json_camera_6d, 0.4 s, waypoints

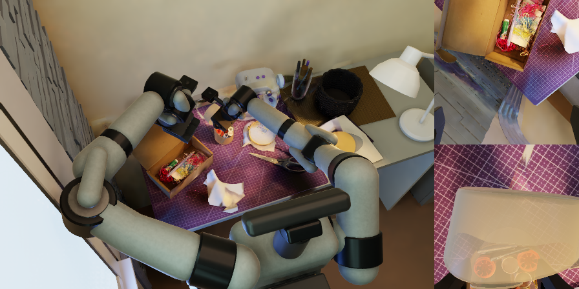R 11 -79 1450, -32 27 91, 61 -68 41, 46. L -119 -46 1072, -6 26 96, 89 46 -7, 89. Camera 1293, 0 -51 -86
{"right": {"position": [0.011, -0.079, 1.450], "rotation": [-0.727, -0.685, -0.050, 0.609, -0.677, 0.413], "gripper": 0.046}, "left": {"position": [-0.119, -0.046, 1.072], "rotation": [0.459, -0.851, 0.255, 0.886, 0.459, -0.065], "gripper": 0.089}}

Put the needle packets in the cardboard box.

{"right": {"position": [0.011, -0.075, 1.462], "rotation": [-0.727, -0.684, -0.053, 0.609, -0.679, 0.410], "gripper": 0.047}, "left": {"position": [-0.118, -0.045, 1.073], "rotation": [0.459, -0.851, 0.256, 0.886, 0.459, -0.065], "gripper": 0.089}}
